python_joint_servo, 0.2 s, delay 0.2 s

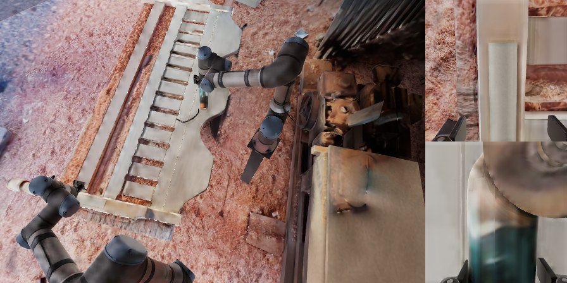R joints 277 -97 -115 -56 89 72, 508 -593 197, 4 -2 -100, -91 -42 -3, 72. L joints -92 -111 -90 -67 89 -24, 620 355 230, 2 -3 -100, 37 -93 3, 87. Camera -63 185 1407, 23 -36 -90, -84 -55 0
right.servo_j([4.829, -1.698, -2.005, -0.973, 1.545, 1.253])
right.gripper.move(0.072)
left.servo_j([-1.600, -1.945, -1.576, -1.175, 1.549, -0.413])
left.gripper.move(0.087)

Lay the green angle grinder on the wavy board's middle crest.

right.servo_j([4.830, -1.710, -2.013, -0.954, 1.546, 1.250])
right.gripper.move(0.031)
